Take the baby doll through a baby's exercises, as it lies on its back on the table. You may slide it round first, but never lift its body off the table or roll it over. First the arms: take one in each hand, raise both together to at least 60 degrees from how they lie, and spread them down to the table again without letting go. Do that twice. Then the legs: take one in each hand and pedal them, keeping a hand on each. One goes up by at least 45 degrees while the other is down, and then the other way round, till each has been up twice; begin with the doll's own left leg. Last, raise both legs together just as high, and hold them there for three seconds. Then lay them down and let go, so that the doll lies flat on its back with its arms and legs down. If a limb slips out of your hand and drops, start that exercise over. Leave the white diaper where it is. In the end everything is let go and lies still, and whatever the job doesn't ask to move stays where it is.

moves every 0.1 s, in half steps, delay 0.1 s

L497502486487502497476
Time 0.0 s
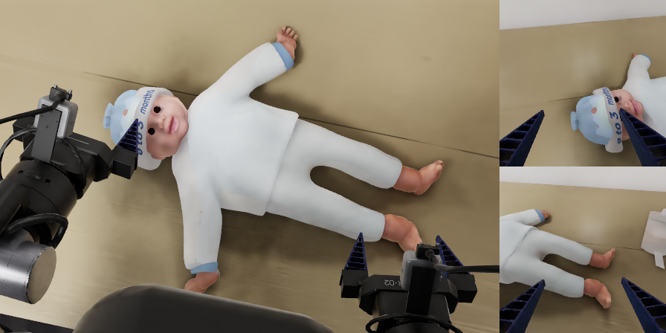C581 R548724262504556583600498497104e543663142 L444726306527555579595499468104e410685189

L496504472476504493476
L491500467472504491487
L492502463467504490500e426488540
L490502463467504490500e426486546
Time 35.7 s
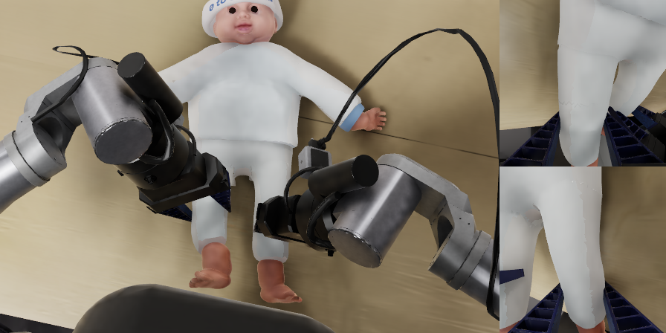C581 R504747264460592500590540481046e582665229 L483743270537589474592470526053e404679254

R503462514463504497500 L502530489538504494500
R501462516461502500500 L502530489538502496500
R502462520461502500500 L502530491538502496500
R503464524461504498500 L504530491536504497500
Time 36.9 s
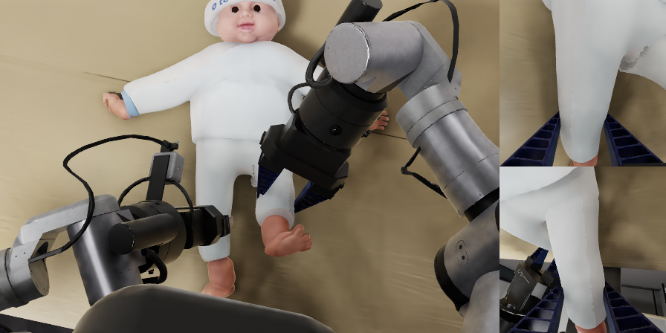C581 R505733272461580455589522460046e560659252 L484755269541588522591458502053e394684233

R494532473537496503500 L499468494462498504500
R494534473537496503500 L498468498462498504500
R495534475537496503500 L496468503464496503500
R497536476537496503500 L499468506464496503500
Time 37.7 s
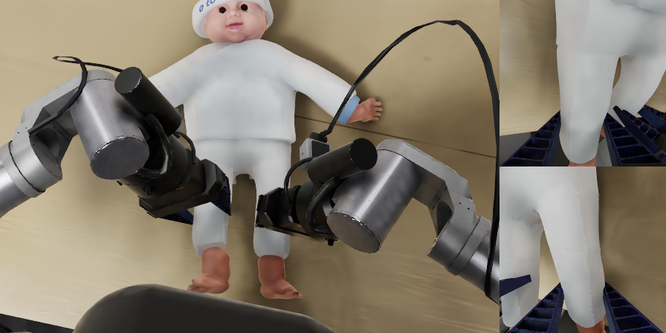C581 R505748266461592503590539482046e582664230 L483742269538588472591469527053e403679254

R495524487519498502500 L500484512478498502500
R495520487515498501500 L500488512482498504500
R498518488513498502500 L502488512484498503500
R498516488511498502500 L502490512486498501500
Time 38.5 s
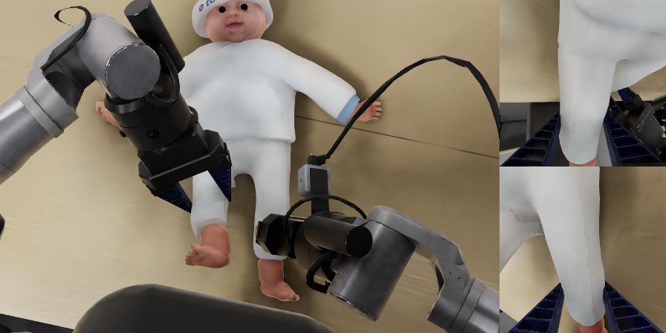C581 R505755266461588526591542495046e584669218 L483736273536579451592480535053e412674265

R496512489506500501500 L501496506492500502500
R496512489 L501498506492500502500
R495508487 L501500504
R496504489 Le495492507
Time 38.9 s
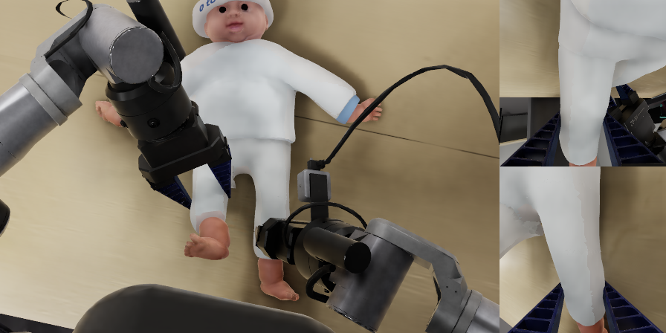C581 R505757266461587530591542497046e584670215 L483735274535577447592482536053e414672268

R496504489 Le495492505
R496504489
R498504488
R498504488
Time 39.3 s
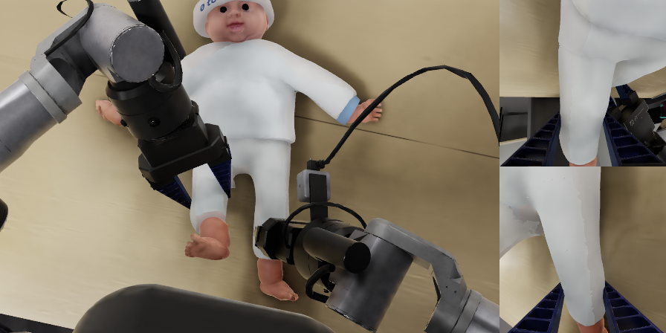C581 R504757266461587530591542497046e584670215 L483736274535577446592483535053e414671268

R498504488
R498504488
R498504488 L502504498506498499500
R498504488 L503506495512500500500
R498504488 L502514487524500497500
R498504488 L503522483534502495500
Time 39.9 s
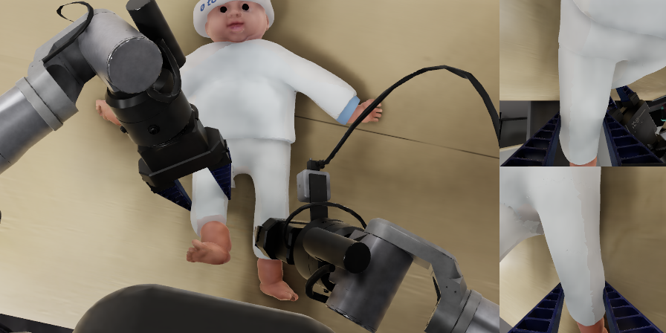C581 R504757266461587530591542497046e584670215 L483737273536580452592480535053e411672266

R498504488 L502526479536504495500
R498504488 L502528479538504494500
R498504488 L502528481538504494500
R498504490 L502528481536504497500
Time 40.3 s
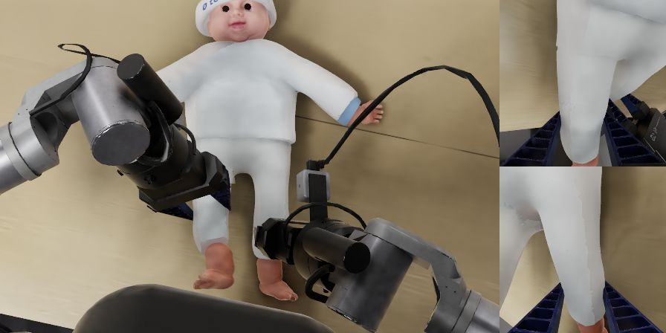C581 R504757266460587530591542497046e584670215 L483743270537589475591469526053e401675258

R500504490 L503530483536504497500
R500504490 L505530483536506495500
R500504490 L505530483534506495500
R500504490 L505530485534504495500
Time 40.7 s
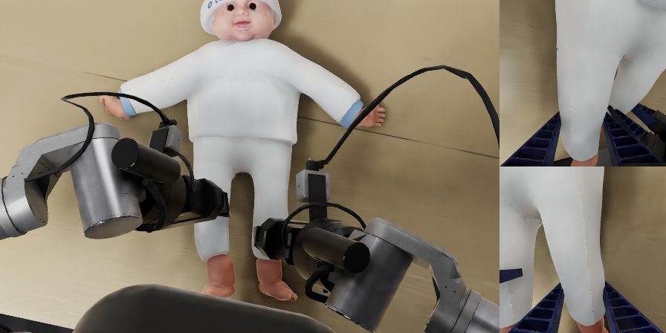C581 R504757266460587530590542497046e584671215 L483750270538592502591462514053e395678249

R500504490 L505530487534506495500
R500504490 L506530489532506498500
R500504492 L507522486520504498500
R500504492 L507514484510504498500
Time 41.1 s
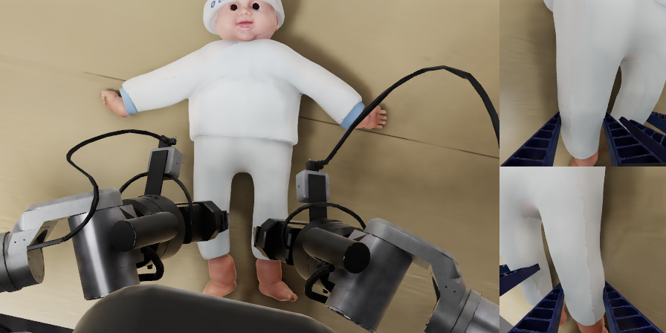C581 R504757266460587530590543497046e584670215 L483755271540588525591459501053e392681238

R500498492494500499500 L505506483498502498500
R500492490488500500500 L504498481487500498500
R501476494478500500500 L503486483473500499500
R502462500469502500500 L502474487464500501500
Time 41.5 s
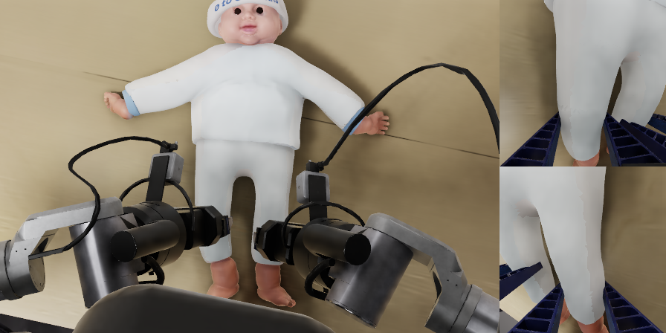C581 R504756263460589522590542493046e584669218 L484755269541589522591458503053e393682238

R503454516469504500500 L500466498464498501500
R502454520467504501500 L498466502464498501500e514486548
R501454524467502499500 L497468507464498503500
R504456528467502499500 L500468508464498503500
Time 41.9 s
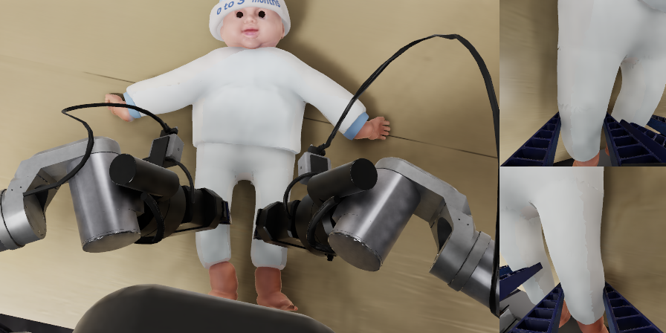C581 R504748262460592498590539480046e582664229 L483749267539592497591461516053e395678248

R504458532467504499500 L500468510462498504500
R503458534467506499500 L498468513462498504500
R504460538467504499500 L499470515462498504500
R504462540467504499500 L499472515462498504500
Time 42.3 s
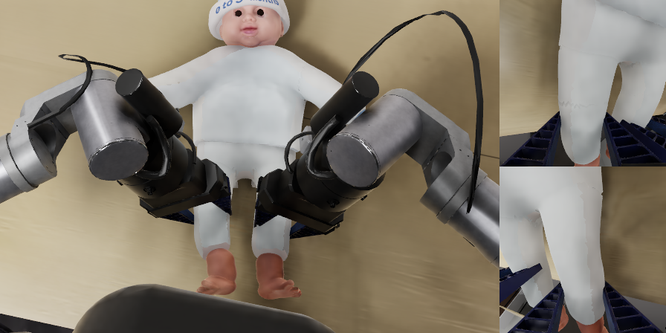C581 R504739265460588473590531469046e574661242 L483742270538589473591469527053e402675258

R504466542469506496500 L497474517462498504500
R503468544469504496500 L498476519462498506500
R503478536477504499500 L499482515473498506500
R504488528487504497500 L498490509482498504500
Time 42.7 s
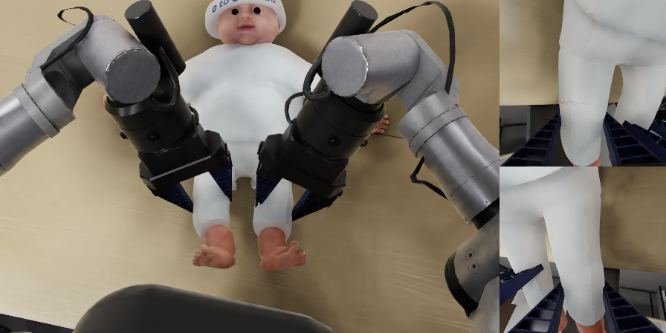C581 R505733270461579452590522462046e560659253 L483737273536580452592480534053e411672266

R503494516495502497500 L498494500490500500500
R500498510
R501500506 L499500496
R501500506 L499500496
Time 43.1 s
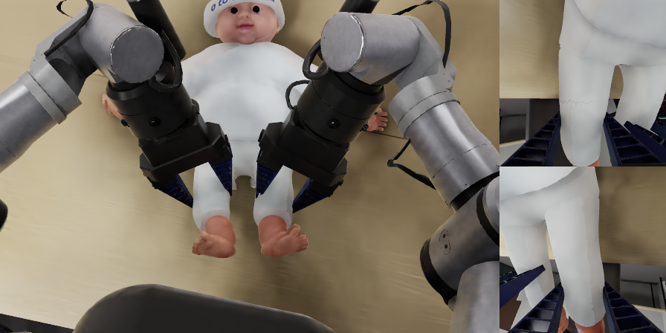C581 R505732272461577449590519460046e554657256 L483736274536577448592482536053e414671268

R501500506 L499498496
R501500506
R501500506
R501500506
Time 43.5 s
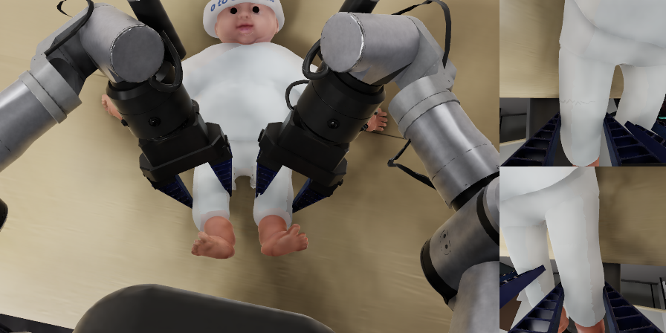C581 R505731272461577449590519460046e554657256 L483736274536577447592482536053e414671268

R501500504
R501502504
R501502504
hold
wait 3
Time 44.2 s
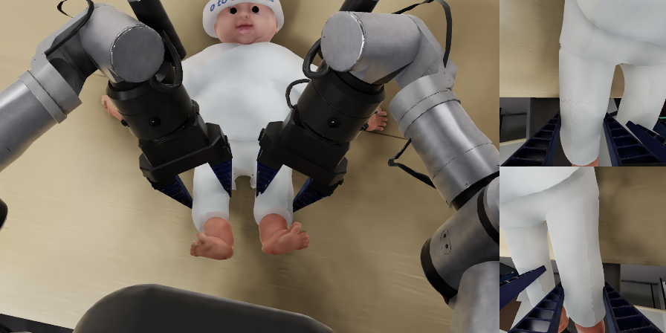C581 R505731272461577450590519460046e554657256 L483736274536577447592482536053e414671268

hold
hold
hold
hold
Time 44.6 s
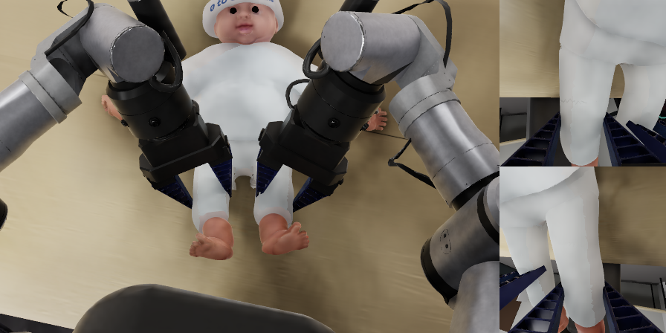C581 R505731272461577450590519460046e554657256 L483736274536577447592482536053e414671268

hold
hold
hold
hold
